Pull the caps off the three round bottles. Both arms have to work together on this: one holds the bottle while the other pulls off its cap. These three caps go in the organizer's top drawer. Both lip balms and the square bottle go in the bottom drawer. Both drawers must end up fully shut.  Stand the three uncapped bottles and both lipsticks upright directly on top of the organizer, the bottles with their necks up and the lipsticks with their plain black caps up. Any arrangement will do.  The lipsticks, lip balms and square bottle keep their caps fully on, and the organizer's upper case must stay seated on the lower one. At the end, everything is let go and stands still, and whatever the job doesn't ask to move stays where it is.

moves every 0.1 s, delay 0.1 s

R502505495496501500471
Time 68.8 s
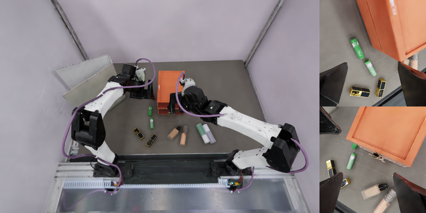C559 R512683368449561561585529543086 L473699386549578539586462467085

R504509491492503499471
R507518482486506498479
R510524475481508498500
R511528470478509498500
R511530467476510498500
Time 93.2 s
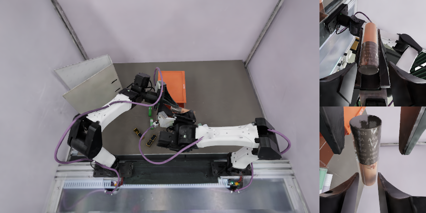C559 R523671348513534593528409529030 L512670346595528484532408524053

L502510505500498502500
L501510504
L501509504
L501509504
L501508503
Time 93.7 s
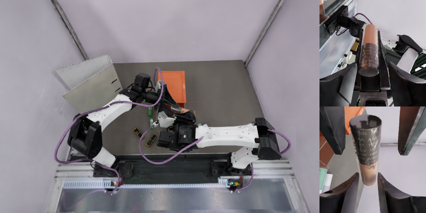C559 R523671348513534593528409529030 L513670347595529486532408524053

L501506502
L500504501
hold
hold
hold
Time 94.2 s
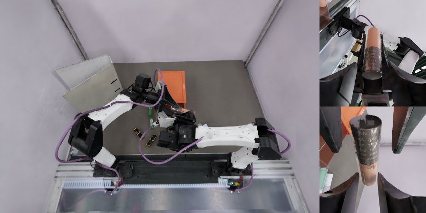C559 R523671348513534593528409530030 L513672347594530486533409525053

L500500500500500500460
L500500500500500500460
L500500500500500500460
L500500500500500500472
L500500500500500500472
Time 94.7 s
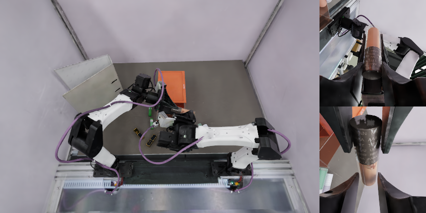C559 R523671348513534593528409530030 L513672347594530486533409525029

L500500500500500500472
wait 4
L493494502501499505490
L486489504502498509490
L479479504504497513490
R502500500 L474472503504496515490
R505502499500500495490 L470466502505496515490
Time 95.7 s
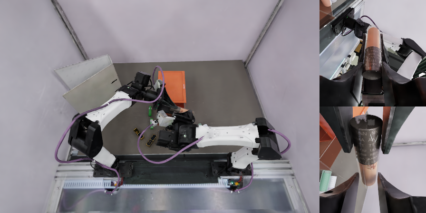C559 R521670348511534593535411529030 L511670348592538487540411522029

R509505498498499492490 L466461501505495514490
R513510498496499487490 L460461503504496509490
R518514498495499483490 L453461505502496505490
R524517498494499479490 L459467505501496501490
R522517497494498479490 L473475502
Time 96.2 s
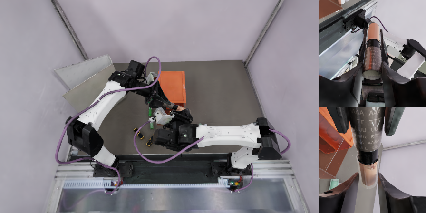C559 R519667349509531595544414525030 L500661350585552492552417520029

R515515496494498484490 L491484494
R506506498497499493490 L498489488499503498490
L499488490499502497490
R498499500 L499488491499502497490
R497498500502500504490 L500488492500502497490
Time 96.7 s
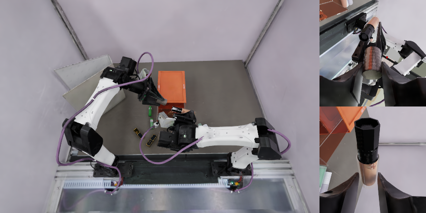C559 R524672348514535593526408531030 L495659351585553495552417521029

R497498500502500504490 L500488494500501497490
R497498500502500503490 L500491495
R498498500501500503490 L500494497
R499498500 L500496498
hold
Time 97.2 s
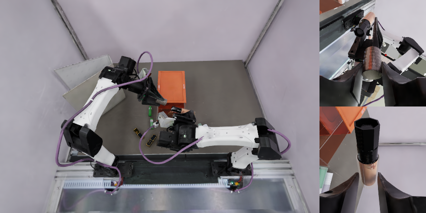C559 R524672348513535593527409531030 L495656350586550494551416520029

hold
hold
hold
hold
hold
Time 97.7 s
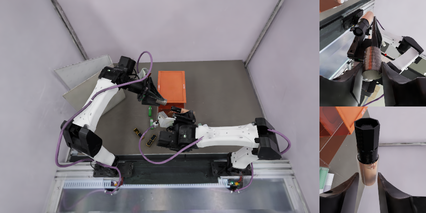C559 R523672348513535593528409531030 L495656350586550494550416520029

hold
hold
hold
hold
hold
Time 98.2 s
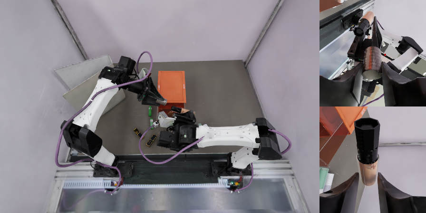C559 R523672348513535593529409531030 L495656350586550494550416520029

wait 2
R504492502500498503490
R507485503499496506490
R512472507497493511490
R512463512495491516490
R509467513494490515490
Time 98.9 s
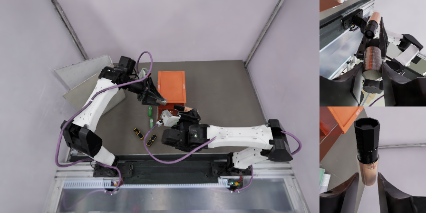C559 R528664348505535593535412531030 L495656350586550494550416520029

R505470518493488514490 L500504502503502502490
R499473521492485513490 L501508504506504503490
R493478520492485512490 L501509505507505504490
R490475524492483515490 L501516508511508507490
R486469526492480518490 L500523510514510510490
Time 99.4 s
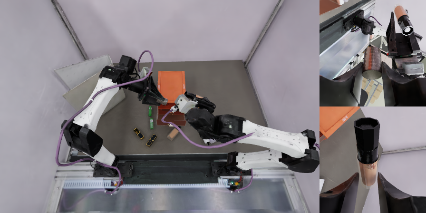C559 R537653355493541591545420540030 L496656350586551493551415513029

R483468524494481519490 L499523509513509510490
R481463527495479522490 L498525508515511511490
R476462529495477525490 L497526508518512513490
R473464536495475527490 L498526508521514515490
R471464540495474529490 L498528508521516516490
